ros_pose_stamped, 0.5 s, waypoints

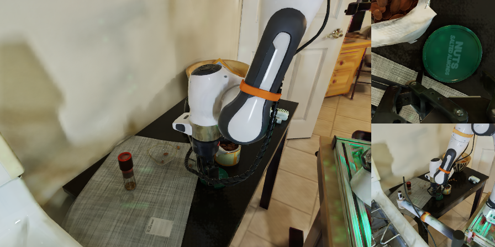R 454 114 11, 0 0 -100, -62 78 1, 88. Camera 281 588 537, 37 -75 -54, -91 -41 -4
pose: {position: {x: 0.4536, y: 0.1140, z: 0.0110}, orientation: {x: 0.329, y: -0.944, z: -0.003, w: 0.000}}
gripper: {position: 0.0884}

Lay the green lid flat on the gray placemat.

pose: {position: {x: 0.4490, y: 0.1094, z: 0.0015}, orientation: {x: 0.328, y: -0.945, z: -0.003, w: 0.001}}
